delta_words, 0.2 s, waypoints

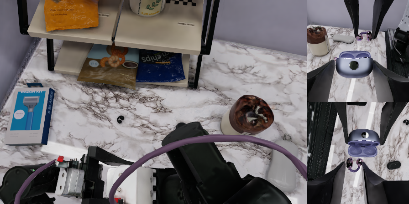R 4 509 27, -64 77 5, 0 -7 100, 28. L -40 547 48, 98 -17 -5, -5 -1 -100, 63. Camera 777, 0 92 39, 100 0 0

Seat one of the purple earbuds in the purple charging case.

R left 6 down 7 away 3 cw 1 tipleft 1 close 6 L right 0 tipaway 0 close 41
